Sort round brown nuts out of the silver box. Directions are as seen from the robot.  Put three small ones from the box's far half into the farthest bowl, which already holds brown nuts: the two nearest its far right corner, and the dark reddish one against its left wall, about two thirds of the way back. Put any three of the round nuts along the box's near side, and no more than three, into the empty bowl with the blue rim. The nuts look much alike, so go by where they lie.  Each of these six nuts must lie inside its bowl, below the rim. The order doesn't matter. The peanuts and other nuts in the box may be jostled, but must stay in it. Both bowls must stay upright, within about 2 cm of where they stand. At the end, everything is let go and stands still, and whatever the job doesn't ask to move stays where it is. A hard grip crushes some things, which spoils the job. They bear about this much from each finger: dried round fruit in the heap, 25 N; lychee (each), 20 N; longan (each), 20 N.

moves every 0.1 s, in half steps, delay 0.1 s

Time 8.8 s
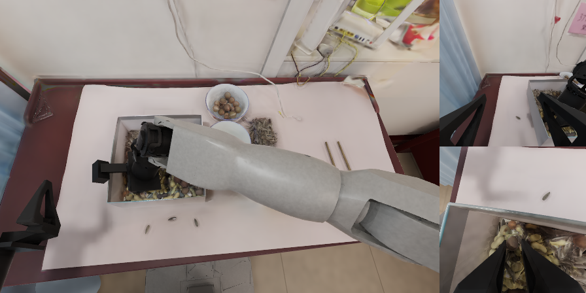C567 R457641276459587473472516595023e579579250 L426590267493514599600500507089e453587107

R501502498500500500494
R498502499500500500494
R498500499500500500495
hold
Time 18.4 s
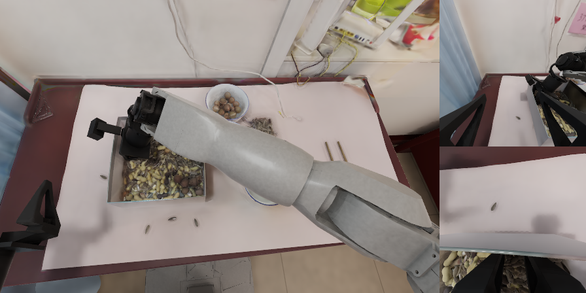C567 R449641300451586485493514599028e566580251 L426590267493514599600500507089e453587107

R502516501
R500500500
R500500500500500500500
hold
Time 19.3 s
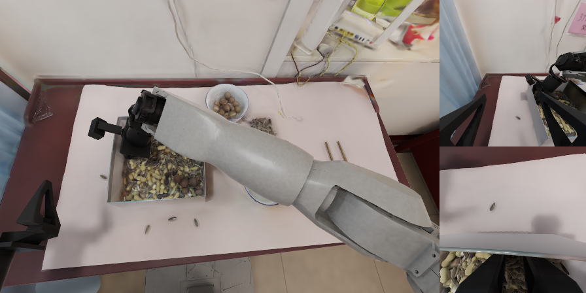C567 R448642300451586485493513599023e566580251 L426590267493514599600500507089e453587107

R501504496497500500494
R501504496
R501504496
R501504496
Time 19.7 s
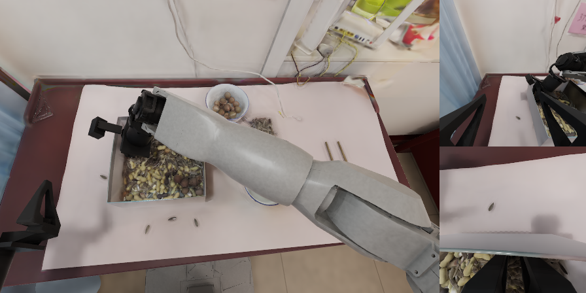C567 R448642301450586485493513599017e566580251 L426590267493514599600500507089e453587107

R501504496
R501504496
R501504496
R500504497
R500504497
R500502497
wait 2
R500502497501498498495
R500502497504498498495
hold
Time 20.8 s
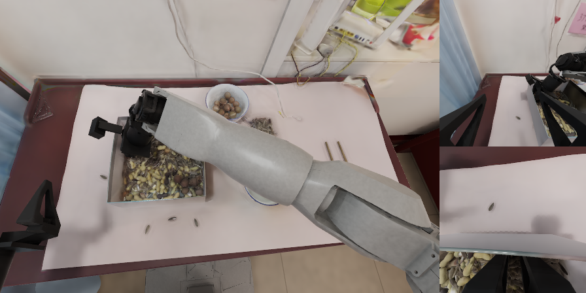C567 R448642301451586485493512599016e566580251 L426590267493514599600500507089e453587107

hold
hold
R500502497501500498507
hold
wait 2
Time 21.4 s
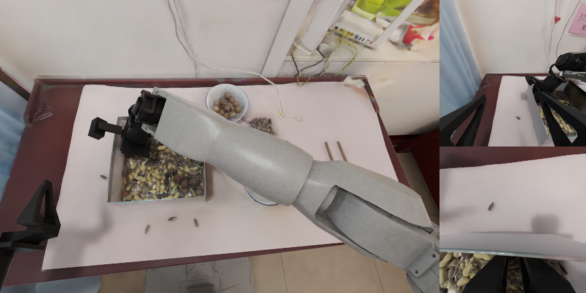C567 R448642301451586486493512599016e567580251 L426590267493514599600500507089e453587107

hold
R509480502
R518456510501496498500
R543426526504492495500
R569402545505492494500
R585390570512492495500
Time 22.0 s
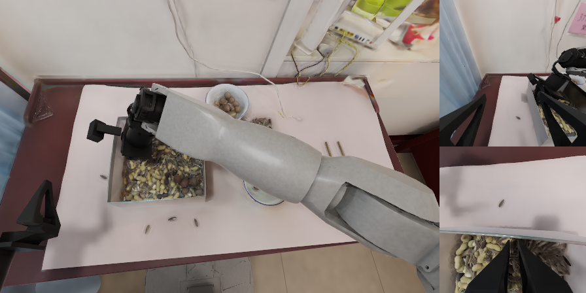C567 R454634298455587481486515598013e572575255 L426590267493514599600500507089e453587107

R592388578512492495500
R599400578514490493500
R603414577515486492500
R609438582516482490500
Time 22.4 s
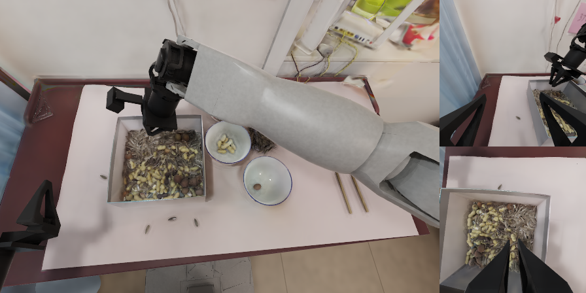C567 R473617310461590482478510597013e585562262 L426590267493514599600500507089e453587107

R614454589518482489500
R614472591519482487500
R614486594520482488500
R600510583519484490500
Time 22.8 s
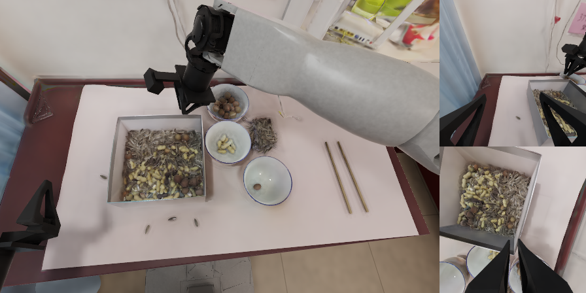C567 R494614324471595486464503593013e595552266 L426590267493514599600500507089e453587107

R588528569515484492500
R567550554511488493500
R553560545510490495500e498520490
R534566534510492498500e488528490
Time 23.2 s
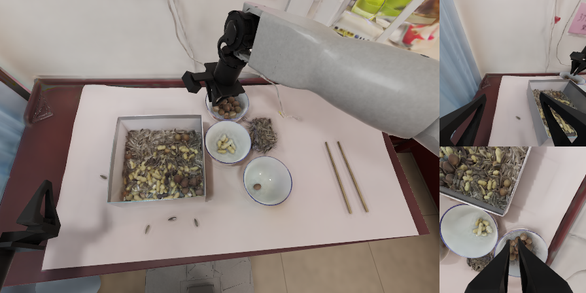C567 R510623334478597490456499590013e598550266 L426590267493514599600500507089e453587107

R520576522508494499500
R514558520506494500500
R510538519506496500500
R503508518
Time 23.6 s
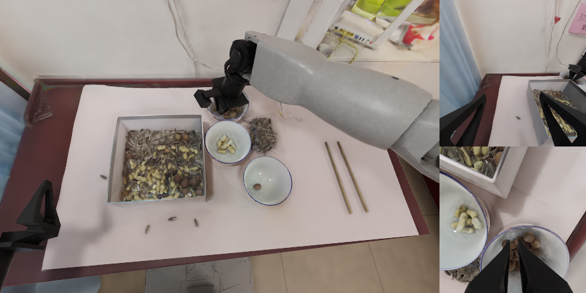C567 R516641336481598491451498587013e596556263 L426590267493514599600500507089e453587107

R496488517
R494480519
R494480519
R496484515
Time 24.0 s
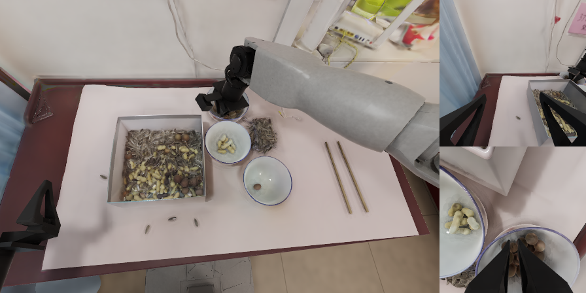C567 R516641337481598492451497587013e595557263 L426590267493514599600500507089e453587107

R496490507
hold
hold
hold
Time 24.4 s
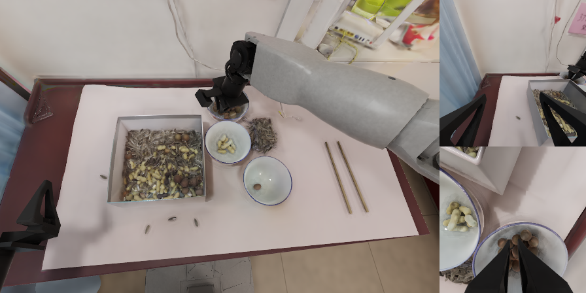C567 R515639338480598494451496587013e595556264 L426590267493514599600500507089e453587107

R494480495497502500514
R485458490496504502514
R467426483495508503509
R457404479494512508500
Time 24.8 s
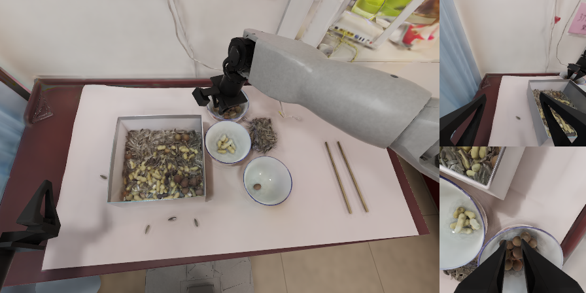C567 R512635336480598492452497588025e596555264 L426590267493514599600500507089e453587107

R438406468491516511500
R430420459489520509500
R412452443485520511500
R401480432482520511500
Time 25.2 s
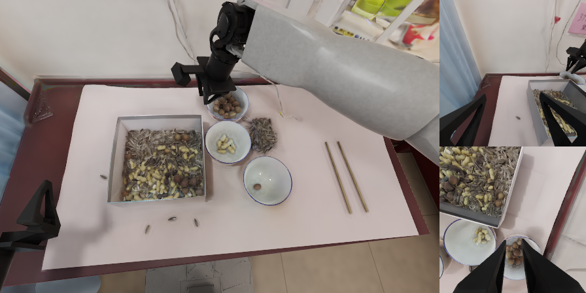C567 R500616332471595490465499594026e596553265 L426590267493514599600500507089e453587107

R392508424483522514500e454560480
R387520420483520514500e448570472
R400534423485518511500
R411536432489514509500
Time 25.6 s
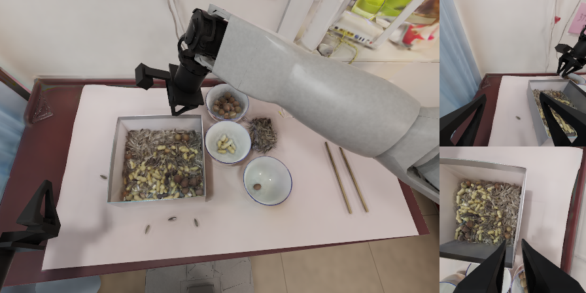C567 R477617318461591486481507598026e587563262 L426590267493514599600500507089e453587107

R420536440489512509500
R426538448491512508500
R429544451492510506500
R432546453492508506500
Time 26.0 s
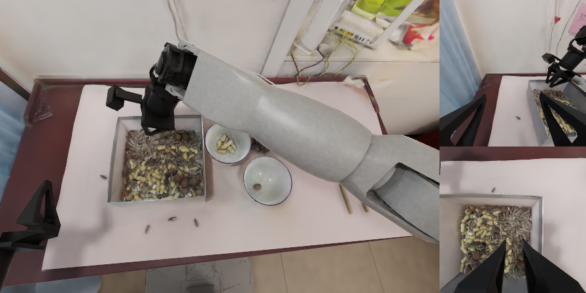C567 R464623309455588486488509599026e579572257 L426590267493514599600500507089e453587107

R448542459493506505500
R462532468495506503500
R479522482
R491520495
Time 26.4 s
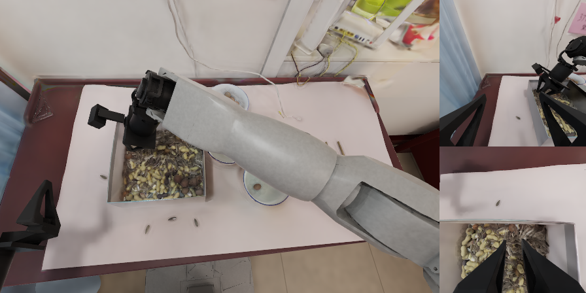C567 R454630301452586485491512599026e572578252 L426590267493514599600500507089e453587107

R497516500
R500518500
R498516499
R498518496
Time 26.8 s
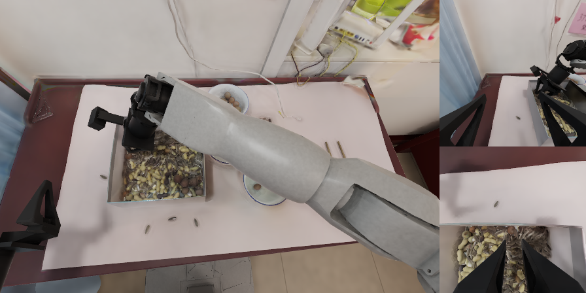C567 R453633302452586485492512599026e570579251 L426590267493514599600500507089e453587107

R500512497
R498504496
hold
hold
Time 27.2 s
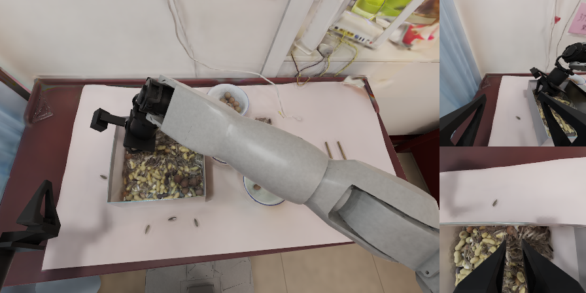C567 R453634302452586485493513599026e570580251 L426590267493514599600500507089e453587107

hold
R495506496
R490508497
R488508495
R488508495
R488510495499498502500
R490512497
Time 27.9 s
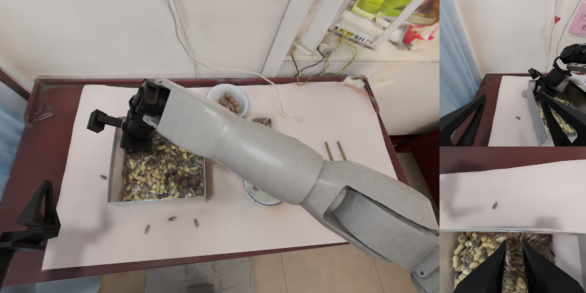C567 R451635301451586485493513599026e568580250 L426590267493514599600500507089e453587107

R490512497
R488510495
R488510495
R493508496
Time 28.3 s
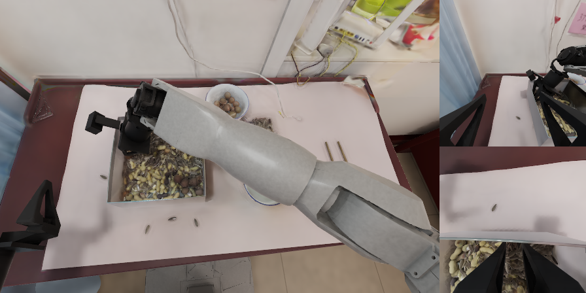C567 R448637301451586485492513599026e566581250 L426590267493514599600500507089e453587107

R497504497
R498502496
R498502496
R498502496
R498502496
R500504497
R500504497
R498502496
R501504493
R502504491
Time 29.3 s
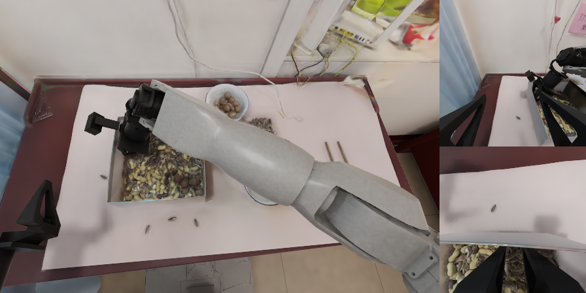C567 R448638301451586485492513599026e565581250 L426590267493514599600500507089e453587107

R504504495
R504500498
R503498503
R503496503
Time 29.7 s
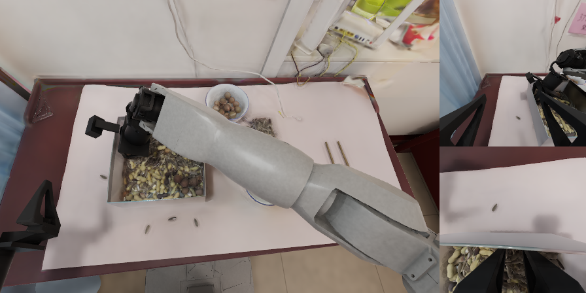C567 R449639300451586485492513599026e566582249 L426590267493514599600500507089e453587107

R503496503
R503498503
hold
R499496502
R499496502
hold
R500504500
R500510500
R502510501
R503514500
R503518500
R501516498
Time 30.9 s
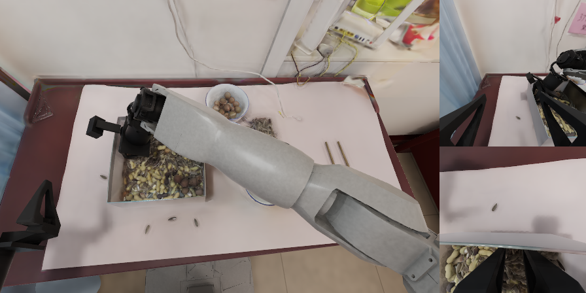C567 R449640300451586485492513599026e566582249 L426590267493514599600500507089e453587107

R501516498500502500500
R501518498
R501516498
R503518500
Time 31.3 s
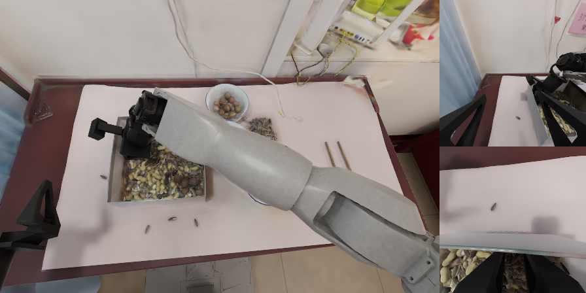C567 R449641300450585485492513599026e566582248 L426590267493514599600500507089e453587107

R500500500500500500500
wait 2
R503504503
R502508501500500500495
R503510500500500500495
R501508498500500500494
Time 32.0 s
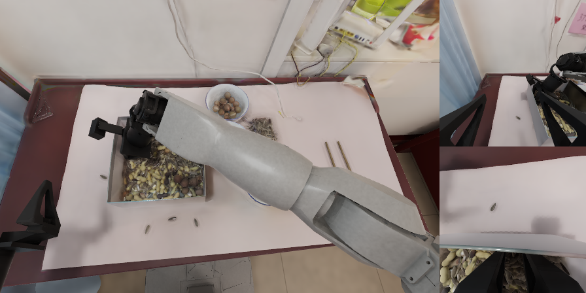C567 R448641300449585485492512599022e566583248 L426590267493514599600500507089e453587107

R501506498498500499494
R500506497498500499494
R500500500
hold
